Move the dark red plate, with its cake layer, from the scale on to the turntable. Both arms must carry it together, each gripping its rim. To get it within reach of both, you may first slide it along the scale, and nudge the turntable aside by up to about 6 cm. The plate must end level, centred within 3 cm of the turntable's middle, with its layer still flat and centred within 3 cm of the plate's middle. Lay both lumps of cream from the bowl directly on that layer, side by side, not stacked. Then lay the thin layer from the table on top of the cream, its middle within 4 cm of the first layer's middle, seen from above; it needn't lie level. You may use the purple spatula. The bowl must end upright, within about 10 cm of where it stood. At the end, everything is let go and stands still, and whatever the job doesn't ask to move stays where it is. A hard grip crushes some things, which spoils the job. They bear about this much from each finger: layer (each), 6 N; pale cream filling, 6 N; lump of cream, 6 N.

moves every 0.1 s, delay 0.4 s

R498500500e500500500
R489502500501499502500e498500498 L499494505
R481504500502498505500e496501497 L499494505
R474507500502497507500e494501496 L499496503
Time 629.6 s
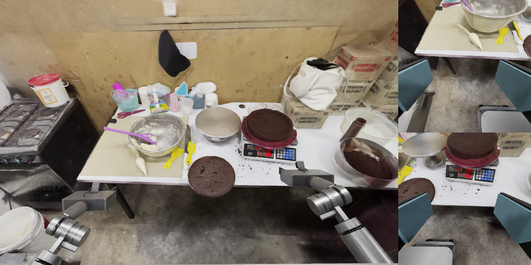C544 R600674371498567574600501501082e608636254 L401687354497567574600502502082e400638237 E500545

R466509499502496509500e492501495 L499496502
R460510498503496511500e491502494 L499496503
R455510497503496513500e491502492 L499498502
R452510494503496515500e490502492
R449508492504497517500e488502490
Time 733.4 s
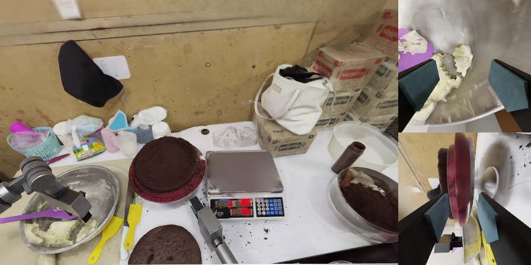C545 R494675333450509586505600493036e578629266 L389680321501600495594497466064e358613269 E500545

L497508499499500501500
L497507499
L498507499
L498506499
L498505499
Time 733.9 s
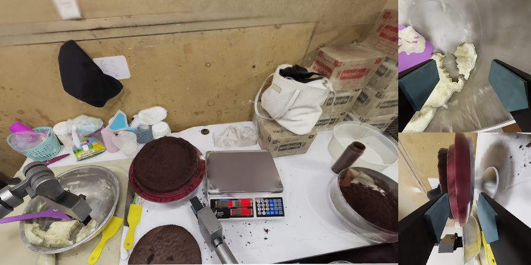C545 R494675333450509586505600493036e578629266 L387685320500600494594498465064e359614268 E500545

L499503499
L499503499500501501500
L499504499
L499504499
L499504499
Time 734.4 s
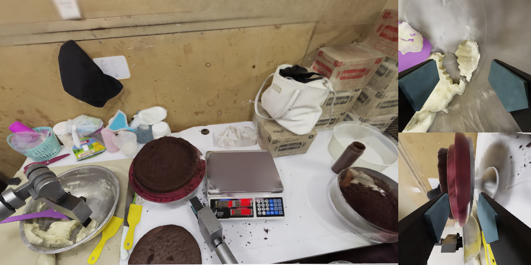C545 R494675333450509586505600493036e578629266 L386687320500600494593498464064e359615268 E500545

L499504499
L499503499
L499503500
L499503500
L499503499499500501500
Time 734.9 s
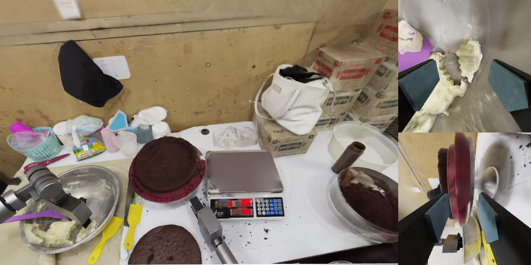C545 R494675333450509586505600493036e578629266 L385689320499600494593499464064e359615267 E500545

L499503499
L500503500
L499503500
L499502499
L499502499
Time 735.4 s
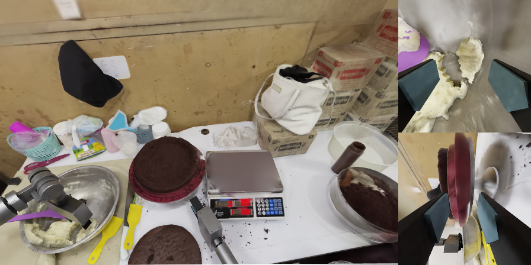C545 R494675333450509586505600493036e578629266 L385691319498600493593499464064e359615267 E500545

L499503500
L500502500
hold
hold
hold
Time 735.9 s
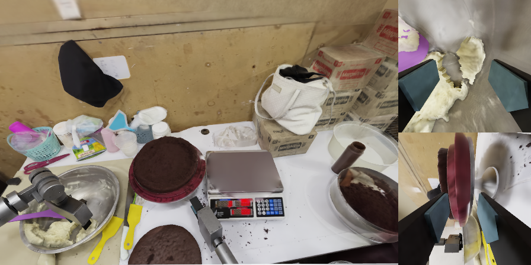C545 R494675333450509586505600493036e578629266 L385692319498600493593500464064e360616268 E500545

hold
L501503499496498499500
L502506499493497497500
L502503502496498498500
L501503501496497498500
L502504500495497497500
L502504501495497498500
L503504500495497498500
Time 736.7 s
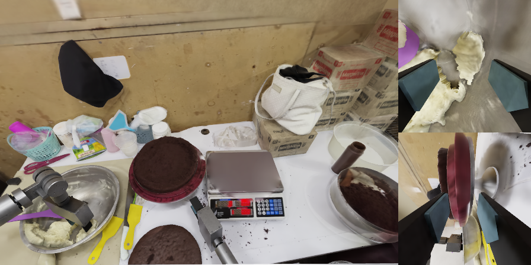C545 R494675333450509586505600493036e578629266 L385694318500599487594495466064e362616270 E500545

L502503501496497498500
L501502501496498498491
L502502500496498498491
L502503500497498499500
L501503500497498499500
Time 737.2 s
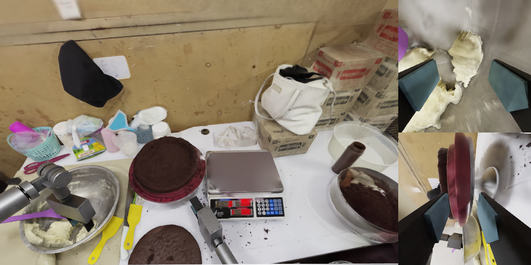C545 R494675333450509586505600493036e578629266 L386696318506597478595488473064e365615275 E500545

L501502500497498498500
L501502501497498498500
L502503501497498499500
L502502500497499499500
L501502500497499499500
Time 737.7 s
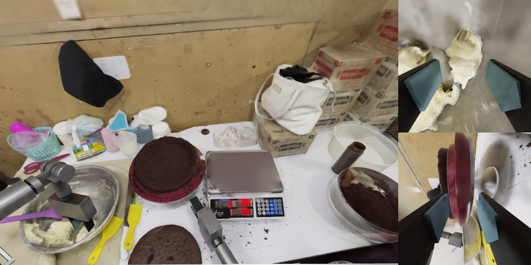C545 R494675333450509586505600493036e578629266 L387697318509595472596484477057e368614279 E500545

L501502501497498499500
L502502501497498498500
L502502500497498498500
L502502500497498499500
hold
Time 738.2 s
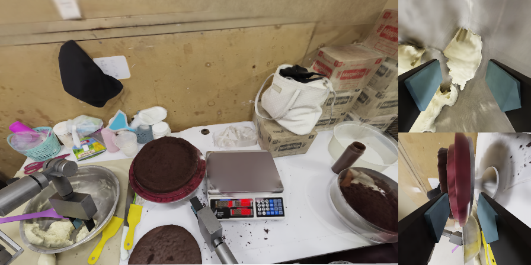C545 R494675333450509586505600493036e578629266 L387699318512593466596481481057e371613282 E500545

hold
hold
hold
hold
L499503500
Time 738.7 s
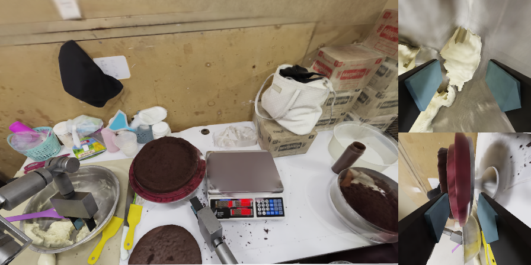C545 R494675333450509586505600493036e578629266 L388699318515592463596478484057e373612286 E500545

L499505500
L500505499
L500505499
L500505499
L500504499
L500502500
L500502499
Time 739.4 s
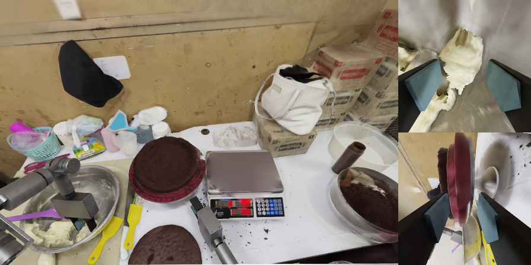C545 R494675333450509586505600493036e578629266 L388701318515592463596478484057e374612286 E500545

L500503499
L501503499
L501503499
L500503499
L500503499
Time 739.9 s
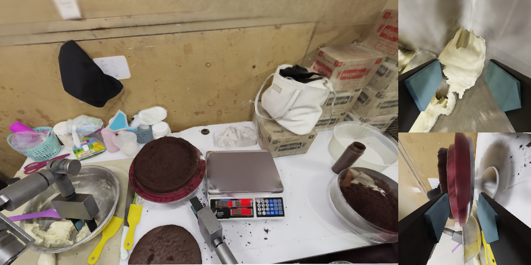C545 R494675333450509586505600493036e578629266 L388702317515592463596478484057e374612286 E500545

L501503499
L501503499
L501503499
L500503499
L500503499
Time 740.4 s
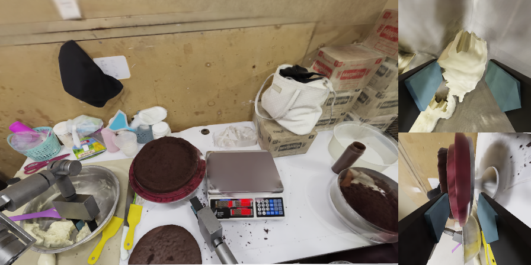C545 R494675333450509586505600493036e578629266 L388703318515592463596478485057e375612286 E500545

L500502498
hold
hold
hold
hold
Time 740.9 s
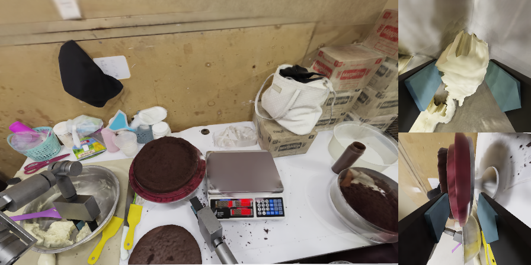C545 R494675333450509586505600493036e578629266 L388705317515592463596478485057e375612286 E500545

L500500500500500500494
L500500500500500500494
hold
hold
hold
hold
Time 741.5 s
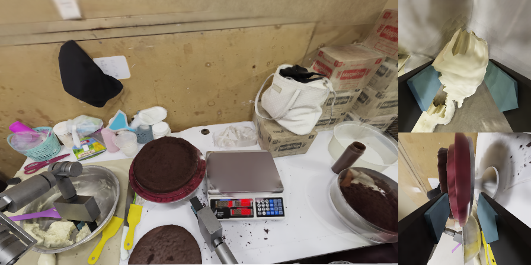C545 R494675333450509586505600493036e578629266 L388705317515592463596478484052e375613286 E500545

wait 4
L500500500500500500505
L500500500500500500505
L500501500500500500495
L500501500500500500493
hold
hold
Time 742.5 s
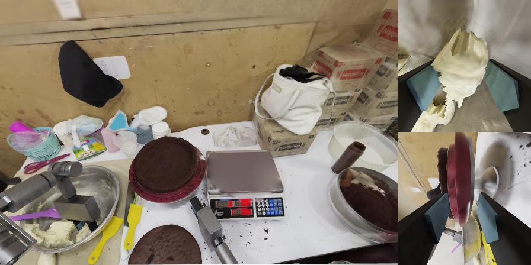C545 R494675333450509586505600493036e578629266 L388705317515592464596478484056e375613286 E500545

hold
hold
L500500500500500500505
L500500500500500500505
L500500500500500500495
L500500500500500500493
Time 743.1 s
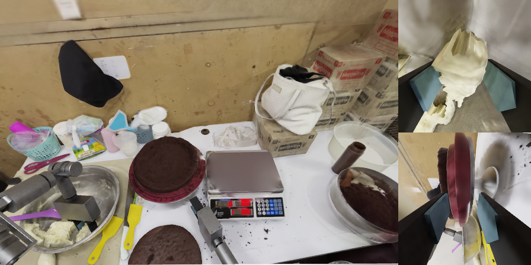C545 R494675333450509586505600493036e578629266 L388705317515592464596478484051e375613286 E500545

hold
hold
hold
hold
L500500500500500500505
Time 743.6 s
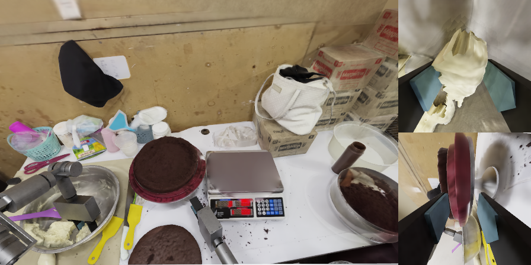C545 R494675333450509586505600493036e578629266 L388705317515592464596478484051e375613286 E500545

L500500500500500500505
L500501500500500500495
L500501500500500500493
hold
hold
hold
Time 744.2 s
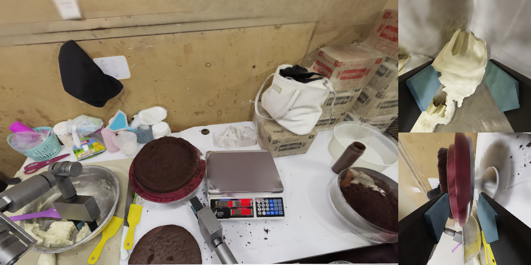C545 R494675333450509586505600493036e578629266 L388705317515592464596478484052e375613286 E500545

hold
L500500500500500500505
L500500500500500500505
L500500500500500500495
L500500500500500500493
hold
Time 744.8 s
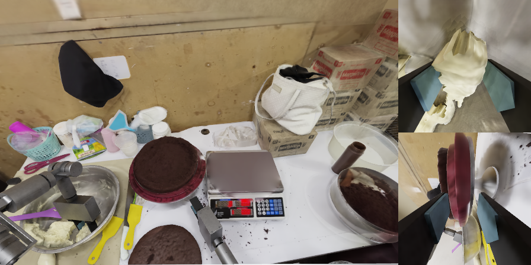C545 R494675333450509586505600493036e578629266 L388705317515592464596478484052e375613286 E500545

hold
hold
hold
L500500500500500500505
L500500500500500500505
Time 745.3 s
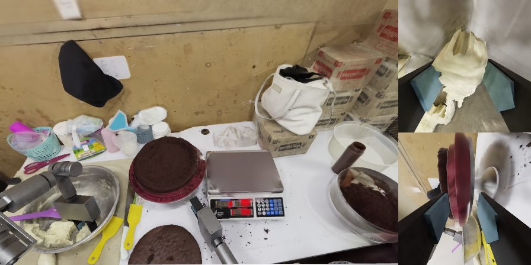C545 R494675333450509586505600493036e578629266 L388705317515592464596478484050e375613286 E500545

L500501500500500500495
L500501500500500500493
hold
hold
hold
hold
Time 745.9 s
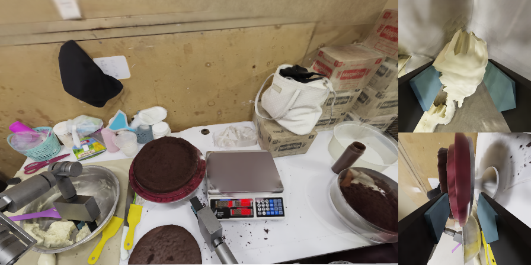C545 R494675333450509586505600493036e578629266 L388705317515592464596478484050e375613286 E500545

L500500500500500500505
L500500500500500500505
L500500500500500500495
L500500500500500500493
hold
hold
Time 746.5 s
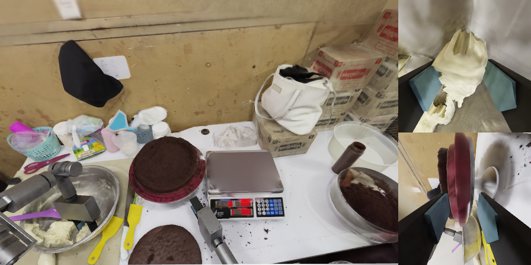C545 R494675333450509586505600493036e578629266 L388705317515592464596478484054e375613286 E500545

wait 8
L500500504
L500500507
L500500507
L500499506
L501499506
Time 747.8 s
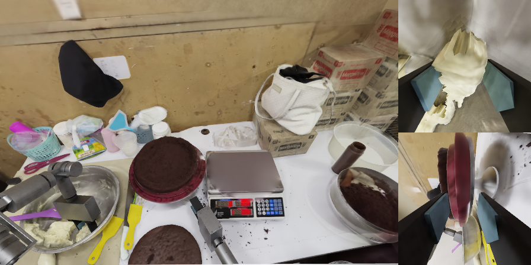C545 R494675333450509586505600493036e578629266 L388705317516592463596477484049e376612287 E500545

L500500506
L500500506
L501499505
L501499505
L500500504
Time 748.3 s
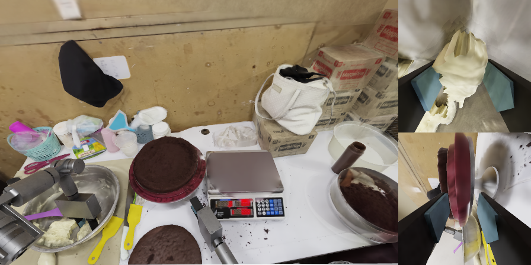C545 R494675333450509586505600493036e578629266 L388705320516592463596478485049e379610290 E500545

L500500503
L500500503
L500500503
L501499503
L501499503
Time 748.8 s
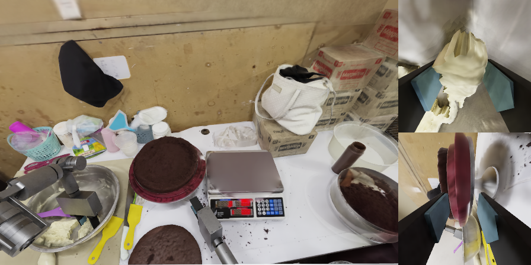C545 R494675333450509586505600493036e578629266 L388705322515592463596478485049e382607294 E500545

L500500503
L500500503
L501499503
L500500503
L500500503
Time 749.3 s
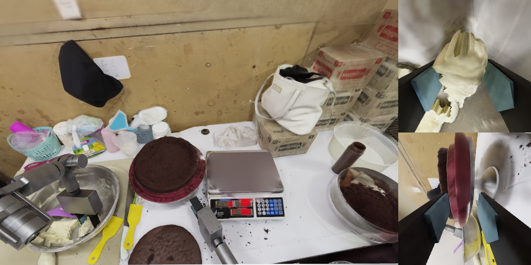C545 R494675333450509586505600493036e578629266 L388705323515592463596478485049e385605297 E500545

L501499503
L501500503
Re505506503 L500500502
hold
hold
